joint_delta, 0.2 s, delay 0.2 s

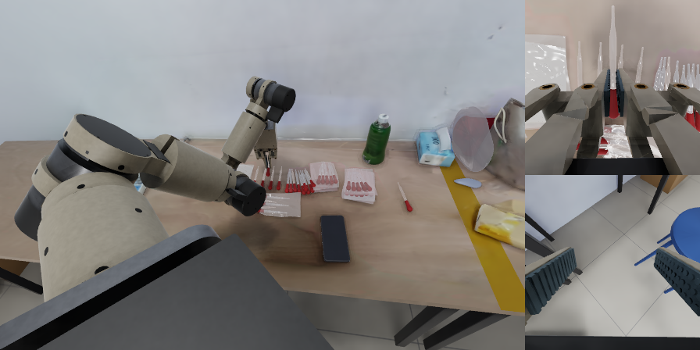R joints 118 -89 68 83 -10 -59 -153, 553 -425 -36, 67 -1 -74, -2 -100 -1, 76. L joints -134 -87 82 -90 7 119 -35, 491 595 59, 5 9 -99, 73 -68 -3, 6. Base. Head 52 52. Camera 148 45 684, 34 60 -72, 78 -61 -15

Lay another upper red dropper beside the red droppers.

L566534460451462453570498 B500500502
